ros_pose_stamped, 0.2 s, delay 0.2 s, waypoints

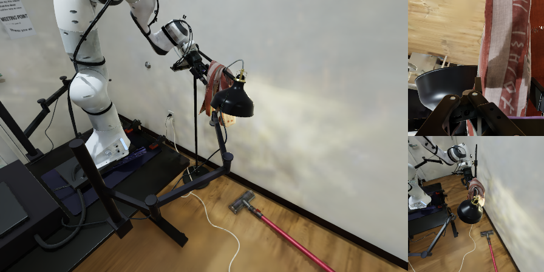R 482 -206 225, -10 -77 -63, 98 3 -19, 57. Camera -330 -782 710, 61 45 -65, 60 -80 0
pose: {position: {x: 0.4821, y: -0.2061, z: 0.2249}, orientation: {x: 0.600, y: 0.676, z: -0.354, w: 0.240}}
gripper: {position: 0.0569}

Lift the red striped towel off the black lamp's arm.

pose: {position: {x: 0.4821, y: -0.2061, z: 0.2249}, orientation: {x: 0.601, y: 0.677, z: -0.352, w: 0.239}}
gripper: {position: 0.0573}
